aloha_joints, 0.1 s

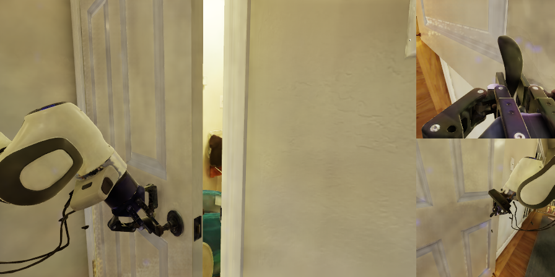R joints 35 34 -28 -116 13 178 102, 720 64 111, 52 -12 -84, 83 -13 54, 18. Camera 421 -342 390, 79 60 -12, 60 -80 1
[0.612, 0.600, -0.490, -2.030, 0.223, 3.100, 1.778, 0.20]

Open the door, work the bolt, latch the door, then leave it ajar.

[0.478, 0.535, -0.345, -2.070, 0.271, 3.132, 1.752, 0.00]
